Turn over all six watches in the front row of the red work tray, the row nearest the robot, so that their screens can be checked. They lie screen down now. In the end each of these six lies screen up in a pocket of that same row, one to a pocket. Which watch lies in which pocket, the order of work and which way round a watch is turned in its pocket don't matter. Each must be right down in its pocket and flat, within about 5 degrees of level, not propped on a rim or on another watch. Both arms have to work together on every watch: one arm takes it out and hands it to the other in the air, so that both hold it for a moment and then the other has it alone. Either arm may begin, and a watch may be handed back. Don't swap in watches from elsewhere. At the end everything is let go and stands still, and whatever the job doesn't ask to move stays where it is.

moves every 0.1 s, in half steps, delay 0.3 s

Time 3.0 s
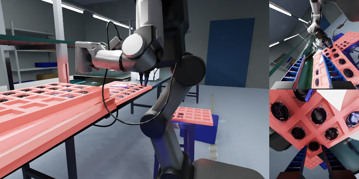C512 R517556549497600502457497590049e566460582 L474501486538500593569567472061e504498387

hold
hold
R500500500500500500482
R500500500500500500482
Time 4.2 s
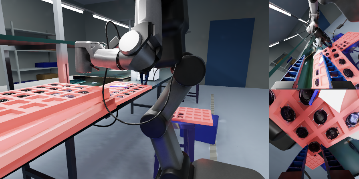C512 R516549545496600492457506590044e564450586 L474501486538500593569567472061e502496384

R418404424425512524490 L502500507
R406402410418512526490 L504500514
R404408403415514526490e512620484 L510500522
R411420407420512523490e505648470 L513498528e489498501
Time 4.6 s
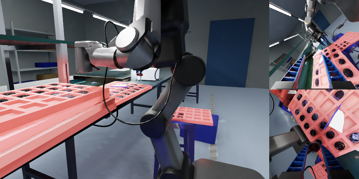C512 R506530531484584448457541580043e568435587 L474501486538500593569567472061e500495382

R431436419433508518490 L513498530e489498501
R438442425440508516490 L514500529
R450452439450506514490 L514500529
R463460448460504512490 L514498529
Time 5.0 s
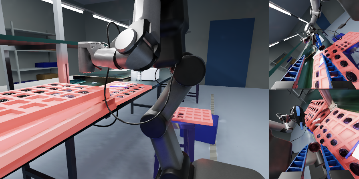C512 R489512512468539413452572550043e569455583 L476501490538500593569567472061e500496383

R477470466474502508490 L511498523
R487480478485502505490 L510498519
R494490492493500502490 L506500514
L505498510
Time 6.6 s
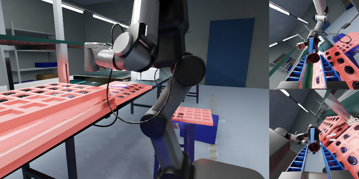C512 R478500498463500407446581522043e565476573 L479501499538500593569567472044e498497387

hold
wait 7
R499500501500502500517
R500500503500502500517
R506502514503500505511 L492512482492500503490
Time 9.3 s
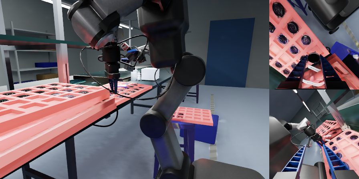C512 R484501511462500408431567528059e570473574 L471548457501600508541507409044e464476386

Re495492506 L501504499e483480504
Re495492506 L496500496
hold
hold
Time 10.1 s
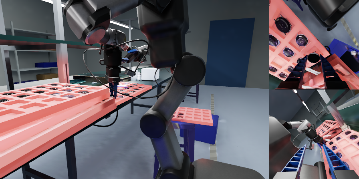C512 R484501511462500408431567528059e570473574 L471552456498600502539503408044e458472392

L500506503
L500514506
L502520504
L501520501e481480512
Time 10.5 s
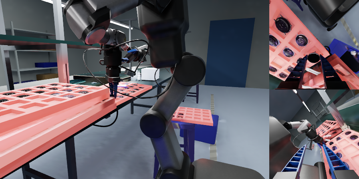C512 R484501511462500408431567528059e570472574 L471553456498600502539503408044e458472392

L501520501e477474514
L494510497
L497502497
L497500500e493492502
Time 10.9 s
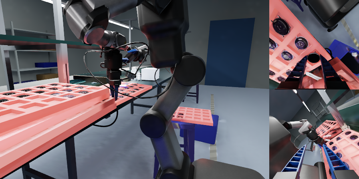C512 R484501511462500408431567528059e570472574 L471556457499600503540503408044e457472393

hold
hold
hold
hold
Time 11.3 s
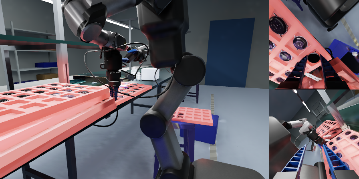C512 R484501511462500408431567528059e570472574 L471557456498600502539503408044e455470395

L500500500500500500514
L500500500500500500505
L500488500
L500476500e478464510
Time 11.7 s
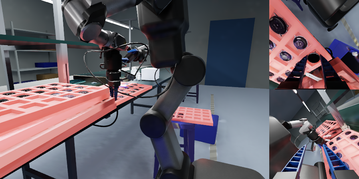C512 R484501511462500408431567528059e570472574 L471557456498600503539503408045e455469395

L511470521500504500500e471466533
L520470537499512501500
L538480556499514499500
L545492564499514499500
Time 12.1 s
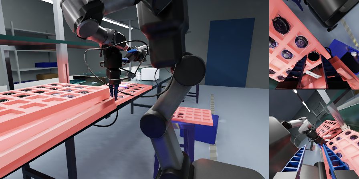C512 R484501511462500408431567528059e570472574 L471554457498600502540503408049e453467397

L534502552499512499500e487494580
L522510533499508499500e485478562
L504508514
L504502504
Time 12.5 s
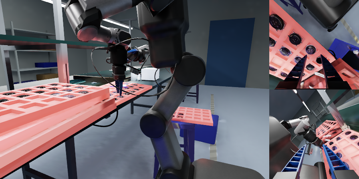C512 R484501511462500408431567528059e570472574 L478551468499600501532501405049e450468410

hold
hold
L501506501
L501510501
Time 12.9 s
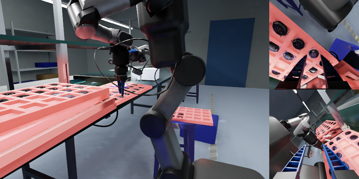C512 R484501511462500408431567528059e570472574 L480552471499600501529501404049e448465417

L500516500e492484515
L503520500e491480519
L499520499
L500512500
hold
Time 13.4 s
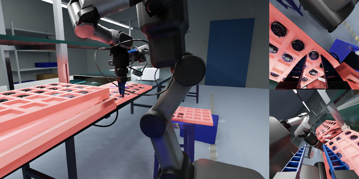C512 R484501511462500408431567528059e570472574 L480555471499600501529501404049e448465418

Le496488507
Le496488507
hold
hold
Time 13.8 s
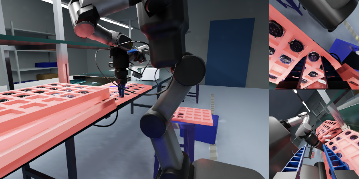C512 R484501511462500408431567528059e570472574 L480557471499600501529501404049e447464420

L500498500500500500484
L500498500500500500484
L500500500500500500489
L500500500500500500489e494480513
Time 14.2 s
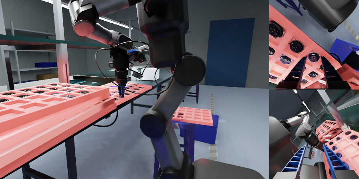C512 R484501511462500408431567528059e570472574 L480557471499600501529501404049e447463420

L501480501504500498489e488468505
L499462501505500497490
L498438511529496486490
L497418521552496475490
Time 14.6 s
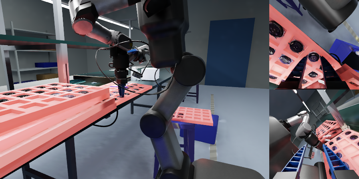C512 R484501511462500408431567528059e570472574 L480557471499600501529501404044e447461421

L493406523563492468490
L495402530569490462490
R497500495e492494506 L492402539570490464490
R495500488500500497500e492496506 L487406545569488462490e547480418
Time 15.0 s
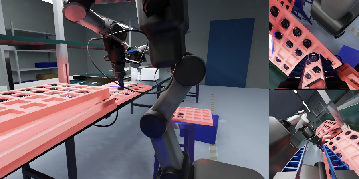C512 R484501511462500408431567528059e570472574 L480542475513595528531523408044e446450402

R493502478498498496500 L484416548566488462490e565564421
R490500472497498495500 L485402565576488458490e587624425
R493500481 L475410561569484465490e582614436
R493500481498500496500 L470396567579480460490e594634450
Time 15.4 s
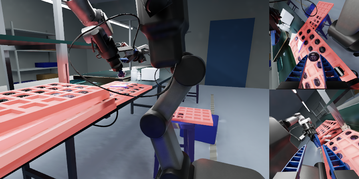C512 R483501510462500408432568528059e569472575 L481525481532570564541551424044e454443380

R489500474498500493500 L467390570583478459490e600652472
R491498468497498495500 L466400561576478461490e596642492
R490498469497500495500 L471424547558482466490e580616513
R490500475 L489466525527490479490
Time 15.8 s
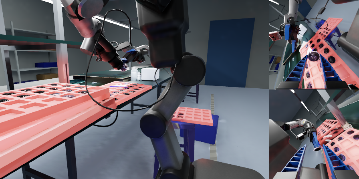C512 R481501505462500408435571527059e567473575 L483514490542540581552563442044e463458374

R493498478497498497500 L499482516514496491490
R495498485 L499494507507498495490
R497500492 L497500503
R498502496
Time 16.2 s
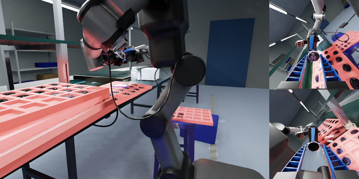C512 R479501500462500408437573526059e566475574 L480501498538502592568567470044e476478375

hold
hold
hold
hold
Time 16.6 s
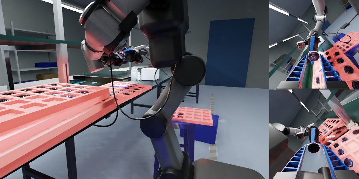C512 R479501498463500407437574525059e565475574 L480501498538500593569567472044e477480376

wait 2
R503500500500502497473
R508500500500502497473
R508500500500500500485
R504502501500500500488
R504502501500498500489
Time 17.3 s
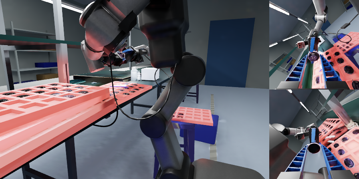C512 R479501498462500408438574525045e565475573 L480501499538500593569567472044e477480376

R504502501500498500489
R504502501
R504502501
R504502501
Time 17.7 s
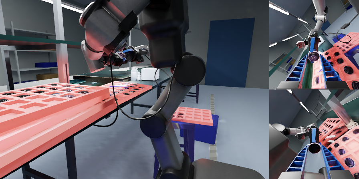C512 R479501498462500407438575525044e565475574 L480501499538500593569567472044e477480376

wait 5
L499498501499500501517
L497498500499500501517
R514512521510500498490 L495500488500500500512
R522522538518500495490 L493502475
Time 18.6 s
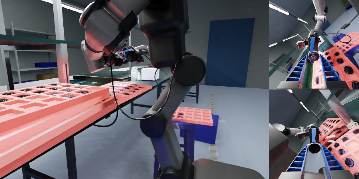C512 R479501498462500407438575525044e566475574 L480501499538500593569567472046e477480376

R539538562539500487490 L485506463
R554552575557500479490 L481504456
R565562586570498476490 L479506457
R571568588575498473490 L481506461
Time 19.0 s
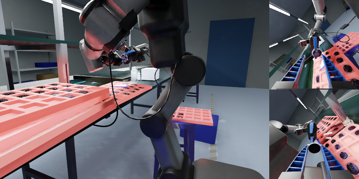C512 R483505504463512408441574533043e568468577 L478500495538499592569567472060e477478374

R574572588576498472490 L489504471
R575574587576496472490e484398509 L493504481
R567572579574496475490e483456504 L497502492
R559574572571496478490 L497502497
